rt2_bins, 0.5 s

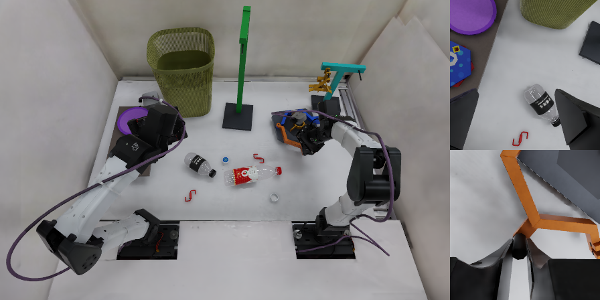R 317 -283 62, 30 29 -91, 69 -72 0, 16. L 271 236 263, 83 18 -53, 29 -95 12, 90. Camera -190 44 943, 50 -1 -87, -1 -100 0

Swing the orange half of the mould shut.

0 144 108 127 127 128 171 255 128 128 128 128 128 128 0
